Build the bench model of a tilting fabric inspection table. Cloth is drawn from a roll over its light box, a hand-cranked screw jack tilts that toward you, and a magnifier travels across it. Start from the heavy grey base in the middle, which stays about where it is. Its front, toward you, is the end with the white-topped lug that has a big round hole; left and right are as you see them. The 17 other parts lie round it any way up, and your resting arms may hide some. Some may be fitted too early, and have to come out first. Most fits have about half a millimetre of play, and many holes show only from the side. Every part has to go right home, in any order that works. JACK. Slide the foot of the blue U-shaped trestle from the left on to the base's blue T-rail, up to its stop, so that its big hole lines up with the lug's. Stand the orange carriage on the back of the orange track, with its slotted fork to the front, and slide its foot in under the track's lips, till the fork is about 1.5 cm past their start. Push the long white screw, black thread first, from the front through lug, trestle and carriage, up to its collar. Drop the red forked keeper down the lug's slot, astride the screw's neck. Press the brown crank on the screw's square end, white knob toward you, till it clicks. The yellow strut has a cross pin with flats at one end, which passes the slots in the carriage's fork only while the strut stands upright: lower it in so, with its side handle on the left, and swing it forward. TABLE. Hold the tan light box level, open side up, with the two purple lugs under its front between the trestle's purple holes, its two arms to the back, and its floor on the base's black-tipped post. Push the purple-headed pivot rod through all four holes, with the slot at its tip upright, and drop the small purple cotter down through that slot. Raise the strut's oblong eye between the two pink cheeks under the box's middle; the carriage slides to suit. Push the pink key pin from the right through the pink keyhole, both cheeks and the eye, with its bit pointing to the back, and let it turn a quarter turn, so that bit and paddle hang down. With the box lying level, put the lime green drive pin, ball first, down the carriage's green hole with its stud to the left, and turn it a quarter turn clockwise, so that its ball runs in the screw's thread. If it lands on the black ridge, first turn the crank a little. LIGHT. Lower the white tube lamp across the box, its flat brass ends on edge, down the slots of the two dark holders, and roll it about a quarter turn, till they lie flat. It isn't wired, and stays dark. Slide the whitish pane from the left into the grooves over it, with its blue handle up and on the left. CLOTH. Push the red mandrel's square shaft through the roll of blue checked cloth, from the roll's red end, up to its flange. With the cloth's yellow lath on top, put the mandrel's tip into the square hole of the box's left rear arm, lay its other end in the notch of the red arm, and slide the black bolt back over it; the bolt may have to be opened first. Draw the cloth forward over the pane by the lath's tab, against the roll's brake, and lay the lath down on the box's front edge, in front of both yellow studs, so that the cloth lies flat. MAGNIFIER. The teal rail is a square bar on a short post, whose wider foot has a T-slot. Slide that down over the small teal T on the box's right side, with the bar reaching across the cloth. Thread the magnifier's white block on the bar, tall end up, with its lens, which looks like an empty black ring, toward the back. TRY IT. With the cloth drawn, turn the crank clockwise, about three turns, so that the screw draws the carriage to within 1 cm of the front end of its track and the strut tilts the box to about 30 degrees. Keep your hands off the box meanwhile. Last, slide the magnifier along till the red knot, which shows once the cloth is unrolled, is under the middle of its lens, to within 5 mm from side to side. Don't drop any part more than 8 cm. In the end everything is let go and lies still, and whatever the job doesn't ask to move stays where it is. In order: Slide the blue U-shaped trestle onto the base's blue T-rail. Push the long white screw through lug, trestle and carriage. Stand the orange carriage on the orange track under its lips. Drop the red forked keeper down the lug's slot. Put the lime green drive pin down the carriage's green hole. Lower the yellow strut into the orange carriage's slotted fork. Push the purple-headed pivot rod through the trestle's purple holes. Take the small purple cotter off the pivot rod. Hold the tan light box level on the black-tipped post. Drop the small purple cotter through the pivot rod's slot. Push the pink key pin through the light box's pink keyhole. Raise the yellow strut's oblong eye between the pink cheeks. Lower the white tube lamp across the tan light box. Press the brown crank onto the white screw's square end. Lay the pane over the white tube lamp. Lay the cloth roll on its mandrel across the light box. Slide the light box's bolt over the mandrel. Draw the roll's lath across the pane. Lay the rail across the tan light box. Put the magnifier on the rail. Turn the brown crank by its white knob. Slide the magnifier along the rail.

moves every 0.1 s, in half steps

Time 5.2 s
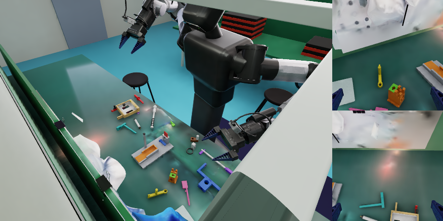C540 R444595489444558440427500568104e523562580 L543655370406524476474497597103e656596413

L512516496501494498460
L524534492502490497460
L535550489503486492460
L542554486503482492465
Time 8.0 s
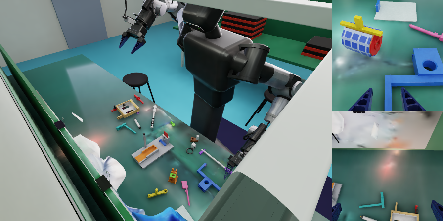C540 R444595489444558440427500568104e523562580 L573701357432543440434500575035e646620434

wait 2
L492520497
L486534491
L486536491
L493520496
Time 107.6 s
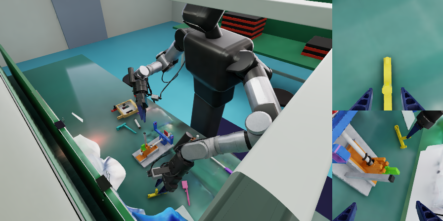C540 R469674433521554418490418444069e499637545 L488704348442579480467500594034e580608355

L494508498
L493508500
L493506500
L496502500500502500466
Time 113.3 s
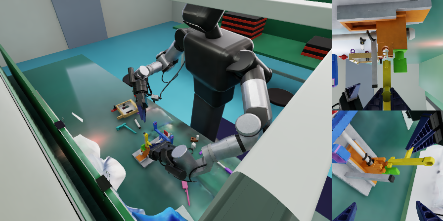C540 R469674433521554418490418444069e499637545 L479683398446554565423499437010e573613358

L492504512
L491504511503498499491
L494504506
hold
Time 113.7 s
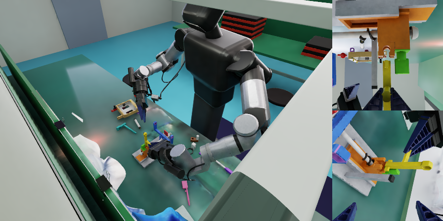C540 R469674433521554418490418444069e499637545 L478684400446553565423500436010e572614359

hold
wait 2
L500504500
L500506500
L502504501
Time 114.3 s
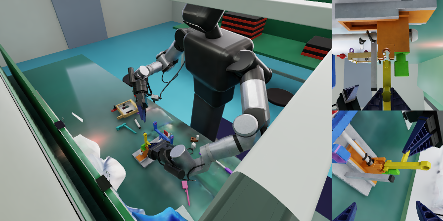C540 R469674433521554418490418444069e499637545 L478685400446553565423500436010e572614359

hold
hold
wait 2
L500502500
L498506499499502502491
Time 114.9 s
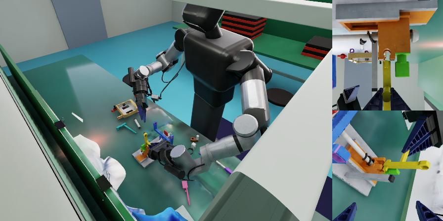C540 R469674433521554418490418444069e499637545 L478685400446553565423500436010e572614359

L498508499
L500508500
L502506501
hold
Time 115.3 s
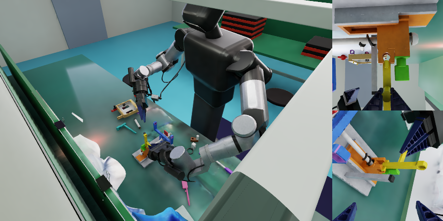C540 R469674433521554418490418444069e499637545 L478686400446553565423499436010e571615360

hold
hold
L500504500
L501510498
L501508498
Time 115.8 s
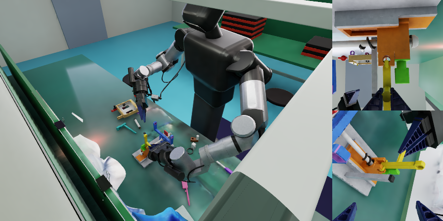C540 R469674433521554418490418444069e499637545 L478687400446553565423499437010e571616360

L500508500
L500510500
L500508500
hold
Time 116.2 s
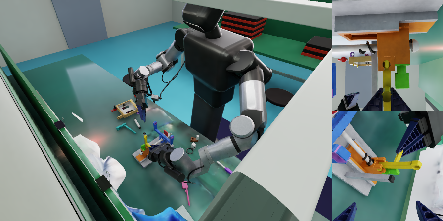C540 R469674433521554418490418444069e499637545 L478689400446553565423499437010e571617361

hold
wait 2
L503500502488498511491
L507500504478498524491
L512502508477498528491
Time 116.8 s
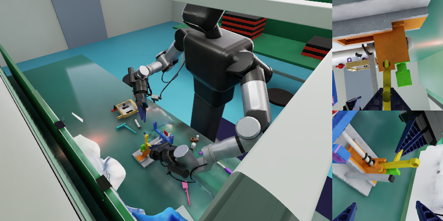C540 R469674433521554418490418444069e499637545 L478689400439553559424483437010e576617360

L511502509477500528491
L511502509478500527491
L509504508478500527491
L509504508477500528491
